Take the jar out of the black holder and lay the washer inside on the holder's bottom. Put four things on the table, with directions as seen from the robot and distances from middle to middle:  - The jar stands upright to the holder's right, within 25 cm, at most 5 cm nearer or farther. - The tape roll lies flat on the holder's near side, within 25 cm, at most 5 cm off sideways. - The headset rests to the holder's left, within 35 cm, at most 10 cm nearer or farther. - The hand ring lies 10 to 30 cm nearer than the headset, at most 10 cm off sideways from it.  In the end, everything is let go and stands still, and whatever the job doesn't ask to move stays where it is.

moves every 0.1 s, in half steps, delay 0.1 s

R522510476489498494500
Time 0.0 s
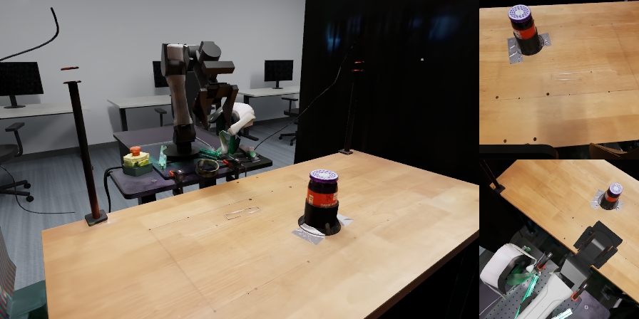C519 R485551472535571438413500451073

R543520453481496490500
R571536422469494481500
R592558409466490479500
R609568398461488475500
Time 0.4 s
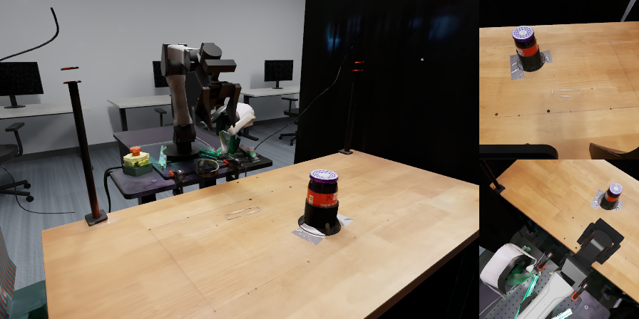C519 R491551465540560431413500450073

R619564393458488473500
R623550393453488468500
R628536396448490465500
R629532403447490463500
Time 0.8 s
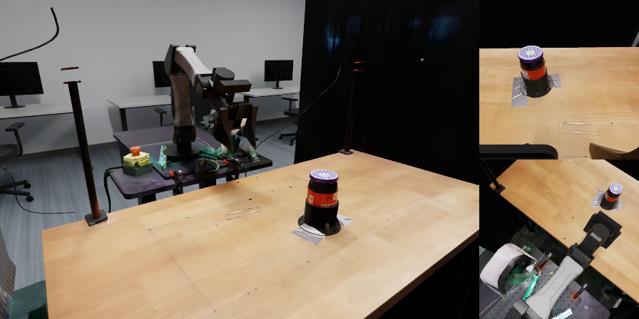C519 R507562449549542424416500445073

R628532410447490463500
R626532418450490462500
R627526420451490460500
R615500430453490461500
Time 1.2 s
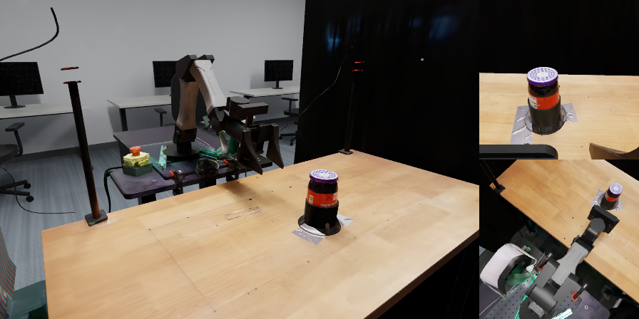C519 R526573434558518421419500441073

R601484443456492463500
R563476471469494474500
R535482489480496482500
R516498504491498491500
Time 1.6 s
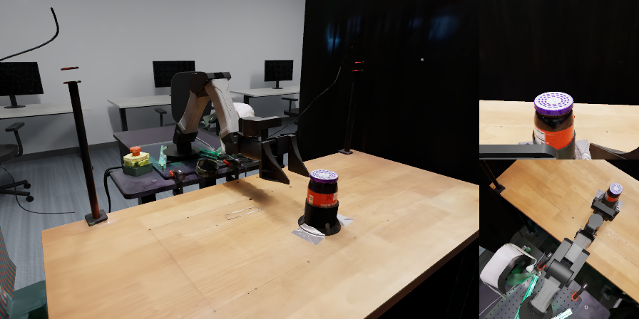C519 R539572425562494422421500438073

R511514506
R510528507
R510536507505498503500
R508538506507498504500
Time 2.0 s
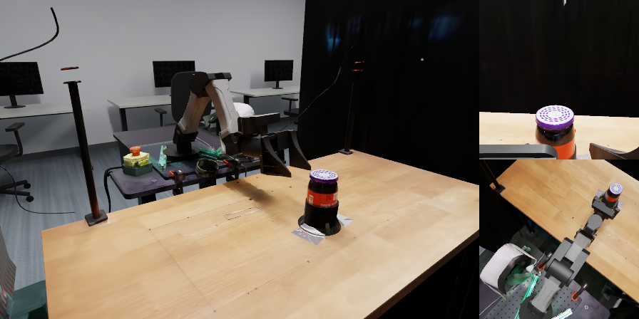C519 R540569424562487422422500438073

R506530506505498503500
R503516504
R500506500
hold
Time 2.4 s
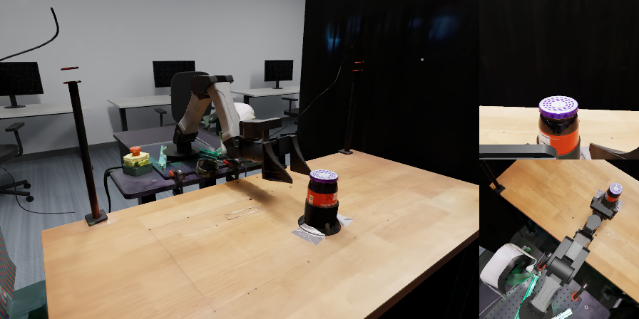C519 R541573425562490422422500437073

hold
R517500482
R532496462501500503500
R542496452
R542506452505500507500
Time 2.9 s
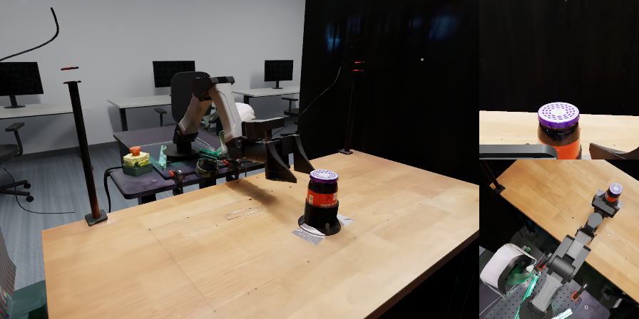C519 R544570421562487423422501437073

R535522460509500509500
R531534464510500510500
R528540469512500511500
R528538469510500510500
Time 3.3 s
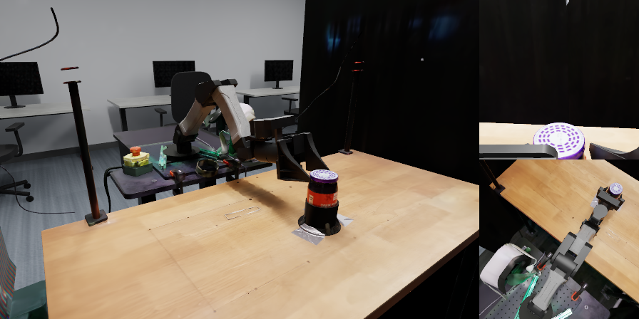C519 R550568414562485423422501437073

R519532481509500509500
R510526490509500509500
R503524499509500509500
R501522498507500508500
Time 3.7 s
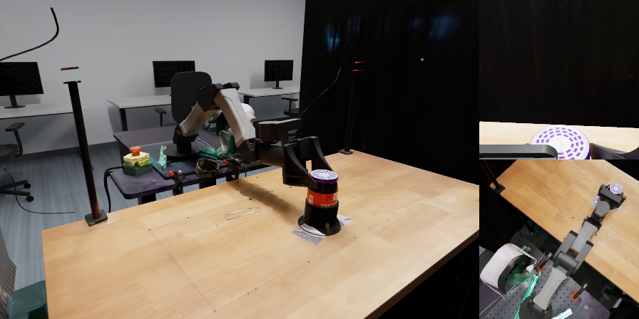C519 R553570411562487423422501437073

R501518498505500507500
R501514498504500505500
R501514498504500505500
R500512500
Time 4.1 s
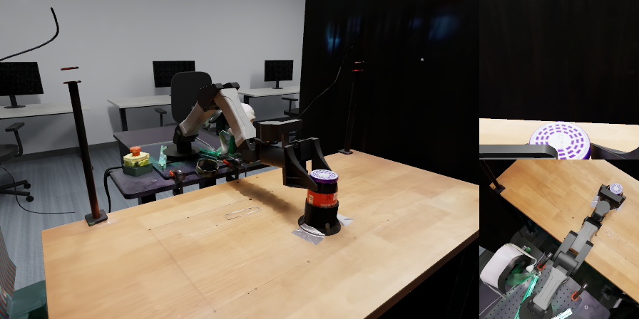C519 R553571411562489423422501437073

R500508500
R500506500
hold
hold
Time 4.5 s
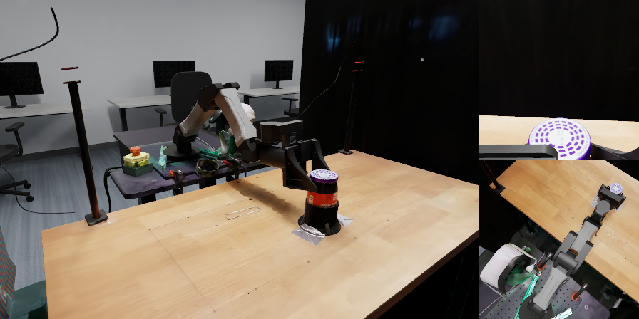C519 R553572411563492422422501437073

hold
hold
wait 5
R500498500498500499460
R500498500498500499460
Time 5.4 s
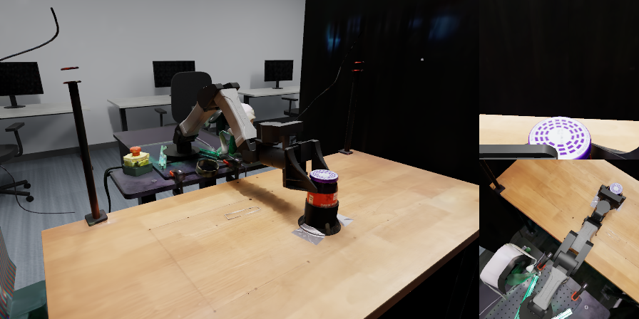C519 R553573411563492422422500437073

R498498499498500499460
R498498499498500499460
R498498499498500499460
hold
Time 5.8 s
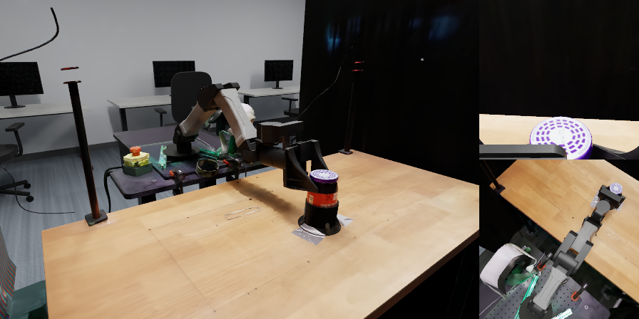C519 R553573411563492423422500437067

R498476499494500494490
R499456497489500492490
R501426498483500486490
R500396496478502481490
R499354497478502481490
R501356498478500481490
R501314498478500481490
R498316499478500481490
R497318501476500481490
R496318503473500479490
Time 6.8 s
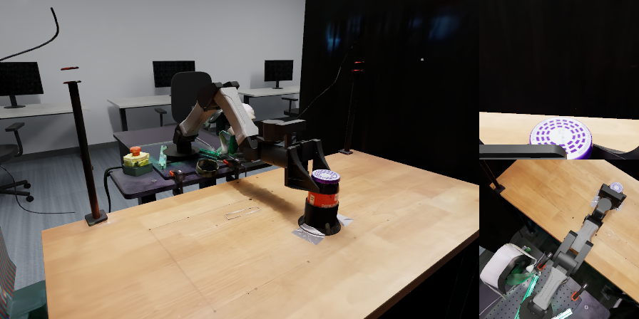C519 R554573410563495423422500437067

R495318504472500476490
R495318504472500476490
R495320504470500475490
R495322504470500475490
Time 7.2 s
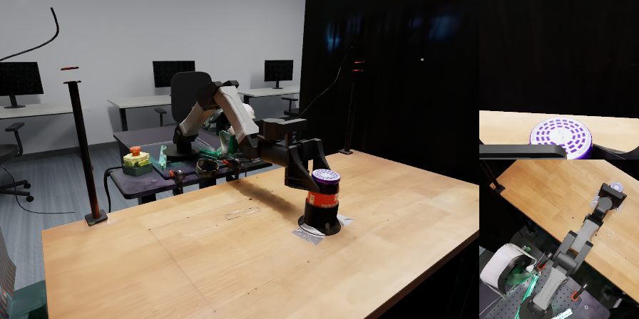C519 R554572410563497422422500437067

R496326503470500475490
R495344504472500476490
R495374504476500481490
R496414503483500484490
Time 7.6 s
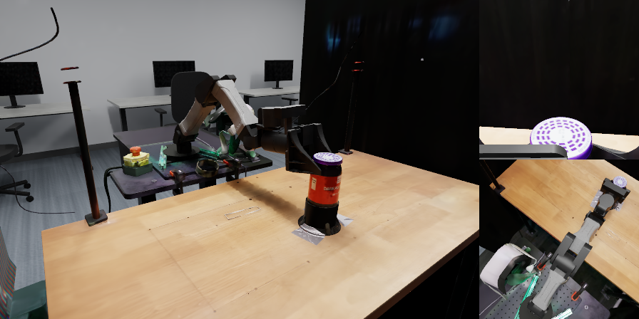C519 R554559410563489423422500437067

R497452501488500489490
R498492499
R498526499
R499540497508500506490
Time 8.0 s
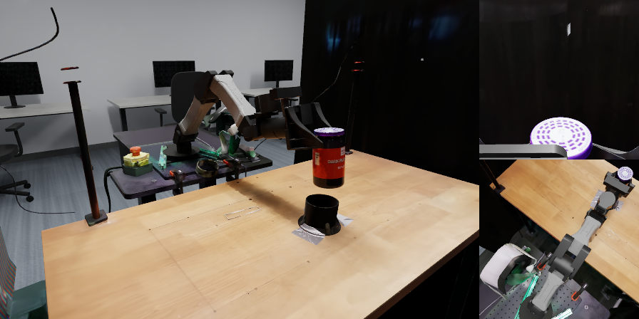C519 R554545411561476425422500437067

R499540497508502506490
R499538497508502506490
R499538497508500506490
R499538497508500506490
R501536498508500506490
R501536498508500506490
R501534498506500506490
R501530498505500503490
R501522498
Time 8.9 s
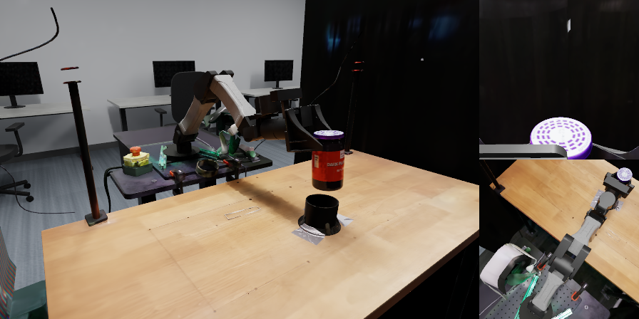C519 R554547411562478424422500437067

R501516498
R501512498
R501512498
R501512498
R501512498
R501510498
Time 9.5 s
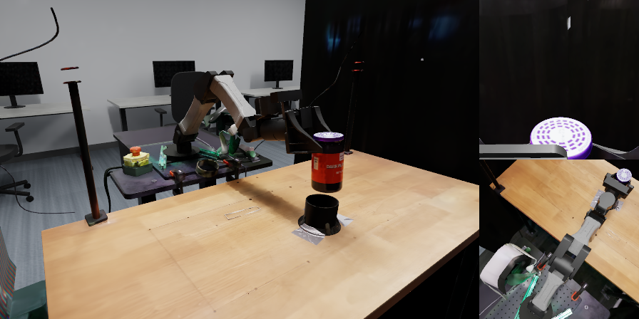C519 R554549411562479424422500437067

R499506497
hold
R500492500
R499490502
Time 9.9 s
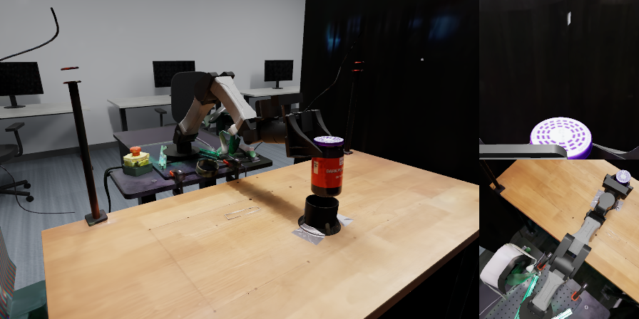C519 R554551411562481424422500437067

R500490500
R498490499
R500490500
R500490500
R500492500
R476492485500506500490
R452494467500510500490
R424494450502516501490
R395496433503522504490
R376496427503524504490
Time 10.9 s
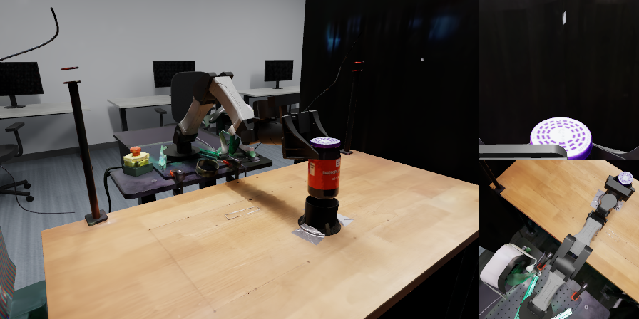C519 R549551407560481422421500439067

R374492430504524505490
R387502444504522505490
R402508459504518505490
R435534477503512504490
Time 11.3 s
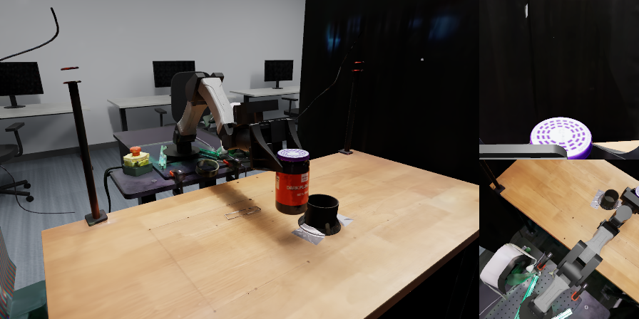C519 R531554396549483415414500450067

R464554492502506501490
R490562502
R503574504
R504572502
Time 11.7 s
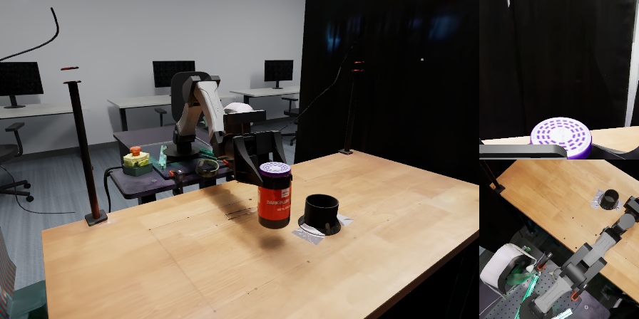C519 R521562392544486412411501455067

R503560504
R503540504
R505522503494500499490
R504504502492500498490
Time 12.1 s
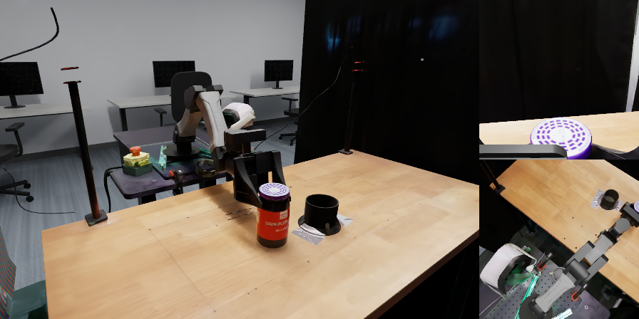C519 R521573392545489411411501455067

R504504502
R505504503
R505502503
R504504502
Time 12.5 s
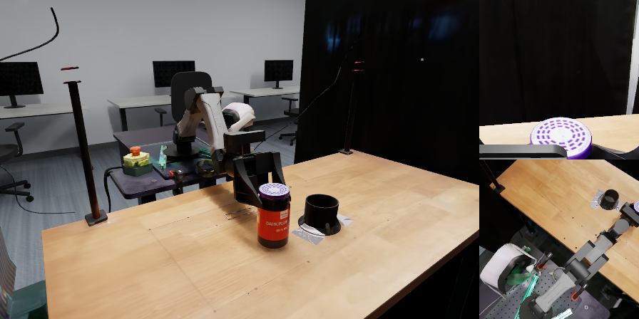C519 R521573392544486412411500455067

R504506502
R504506502500500500514
R504506502500500500507
R504504502500500500507
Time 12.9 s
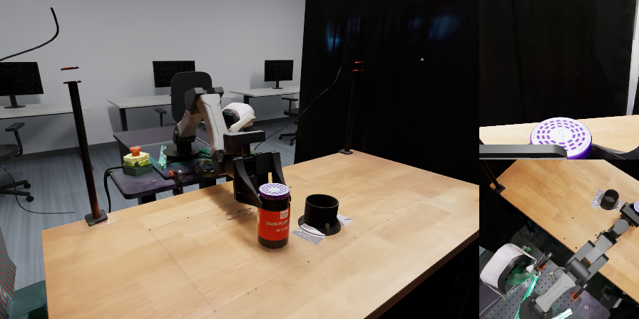C519 R521573392544485412411500455069

R504506502
R504538500514500508500
R504554500519500510500
R503556499521500511500
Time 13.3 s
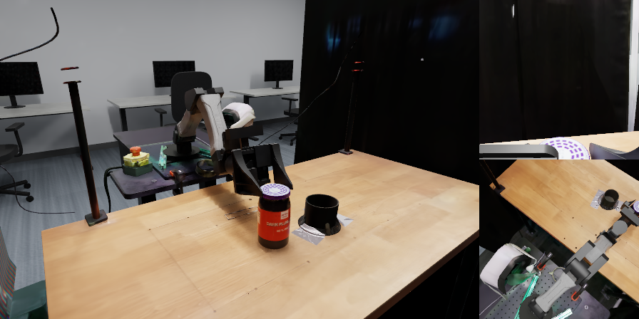C519 R521566393543474414411500455073

R501556498521500511500
R499556497521500511500
R499552497519500510500
R499544497516500509500
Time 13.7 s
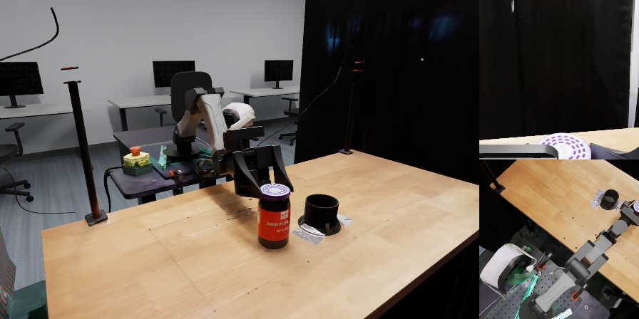C519 R522569393544478413411501455073

R500534500512500507500
R498524499509500505500
R500516500505500503500
R500514500
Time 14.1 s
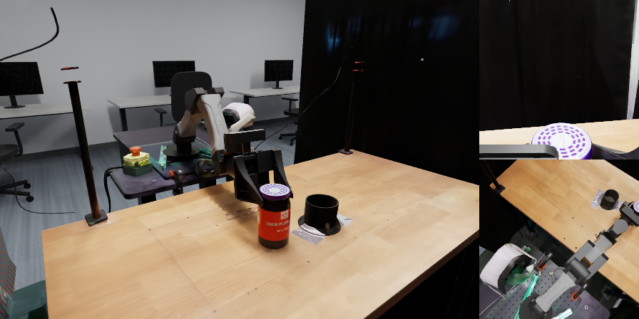C519 R521572392544482412411500455073

R502510501
R502504501
hold
hold
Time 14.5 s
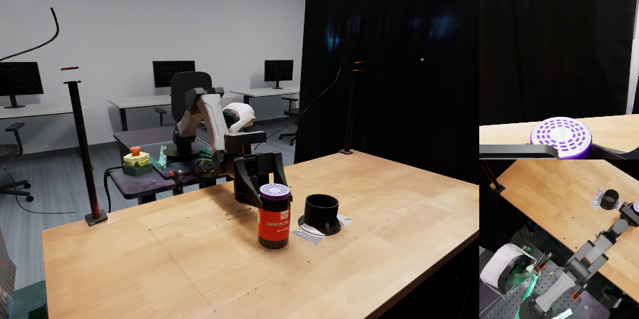C519 R521574392544486411410500455073

R502496501
R502496501
R500496500
R500496500
R500496500
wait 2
R486492526
R472490553
R455486580
R446450589496502498500
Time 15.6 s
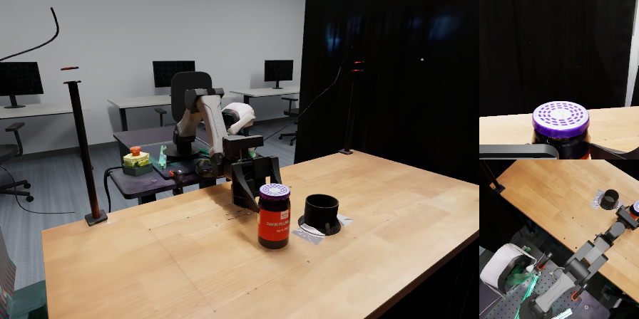C519 R520578396544488411410500455073

R424412575496506498500
R403400559498512499500
R379416544509518505494
R357450534524524511494
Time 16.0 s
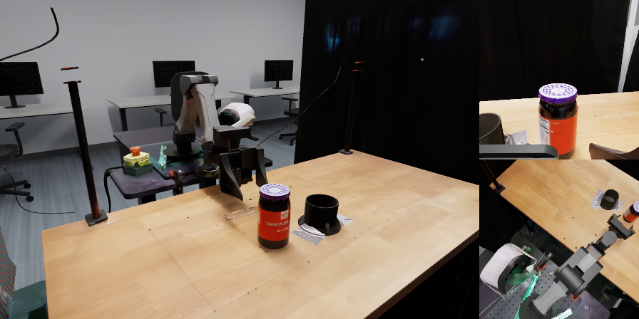C519 R509576412543495410410500457072

R348490539539526516493
R352518548550526518500
R362534562554524518494
R368542572559522518500
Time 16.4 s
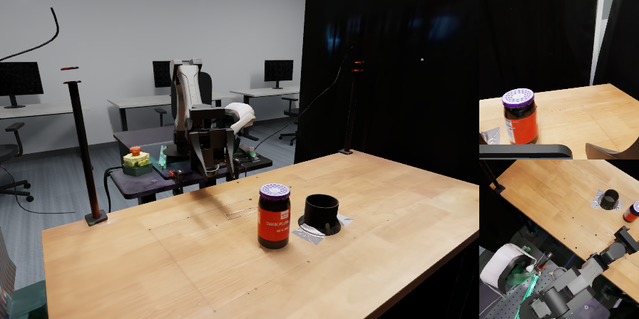C519 R487568416531507405405500469063

R372546581560522514495
R375546589561524513500
R381548599562524511500
R385550609565524510500
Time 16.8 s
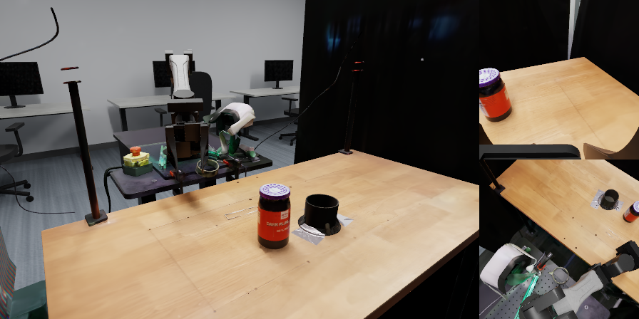C519 R470568423520526405402500480059

R392550617566524508492
R396546621565524505492
R405536622563524505495
R411522620561524501500
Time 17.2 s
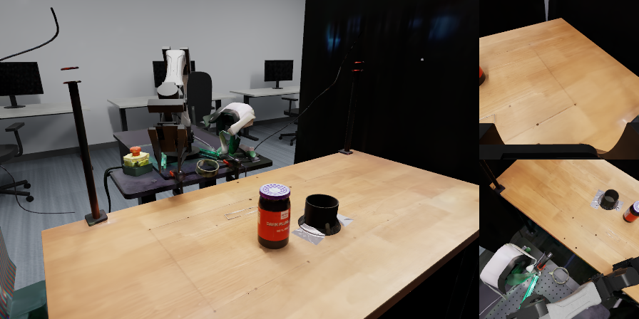C519 R454573436507551414400500492047

R420508620557524499494
R424504625554524497500
R433502630555524495495
R440504633555524495500
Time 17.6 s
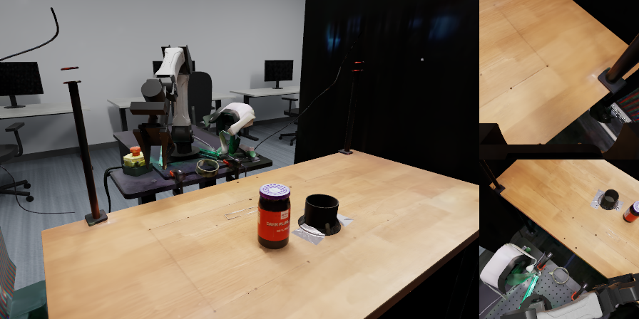C519 R439576453496573432400500506044

R448502635554524493494
R456498637552524492500
R464504639553524490494
R470510636551524489500
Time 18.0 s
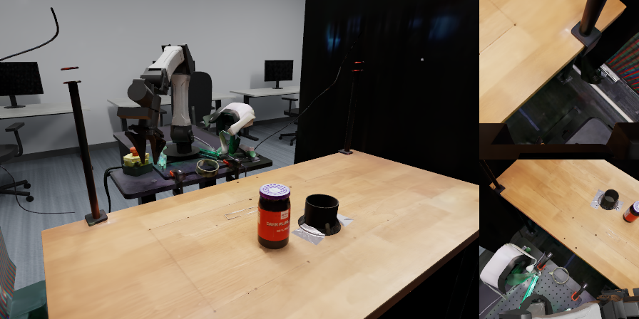C519 R430579469491588453402500518037

R483542629550520488500
R492570621548516487500
R502588598541510488500
R506590582535506489500
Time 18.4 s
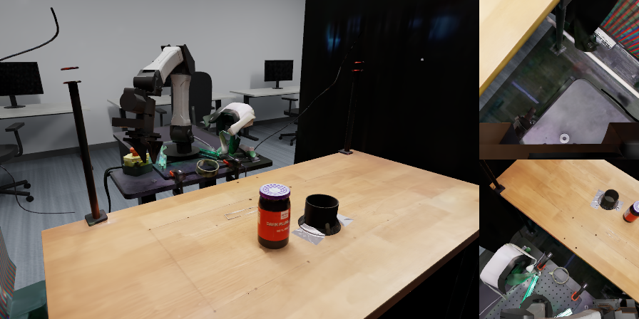C519 R426585484492596474404499528032

R505558550522504493500
R499526522508502498500
R494506503
R493502501
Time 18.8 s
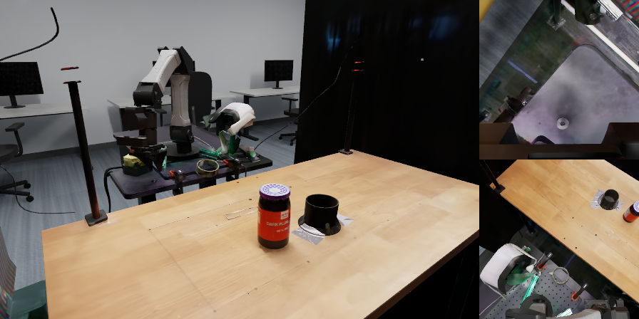C519 R428594493495599486404499529032

R494502503
R494502506
R496502507
R499502506
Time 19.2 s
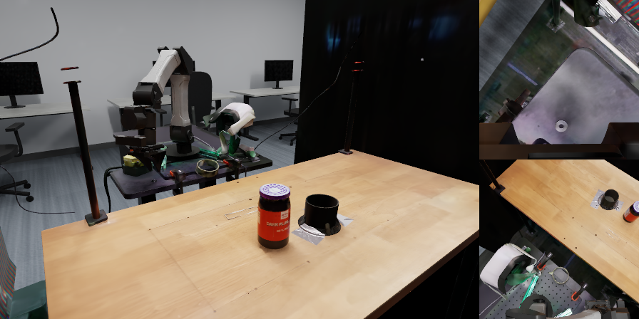C519 R427594492495599485405499530032

R500502504
hold
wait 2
R497522496
R493544492
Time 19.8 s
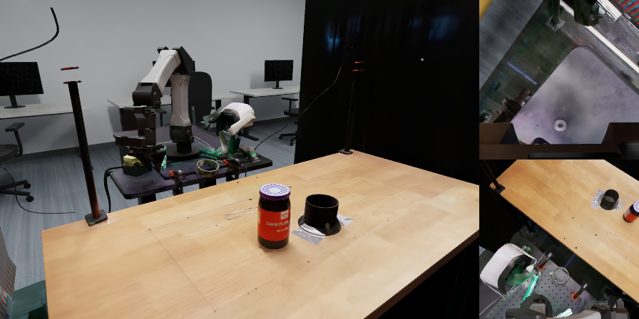C519 R427595493495599486405499530032

R493548492
R494540490500502500500
R496524486
R497518485
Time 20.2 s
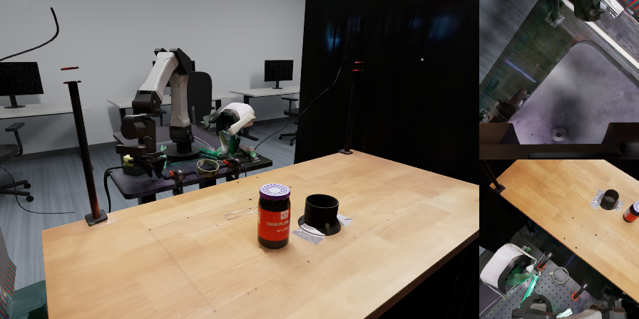C519 R427601493495599488405499530032

R498520490
R499522493
R500516496
R500512496
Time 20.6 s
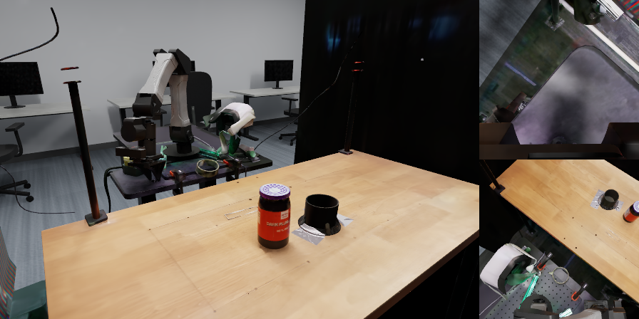C519 R426603492495599486405499530032

R500512496
R500512496
R500512496
R500512496
R500512496
R500512496
R500512496
R500512496
R500512496
R500512496
R500512496
R500512496500502500468
R500512496500502500468
R499512497500502500479
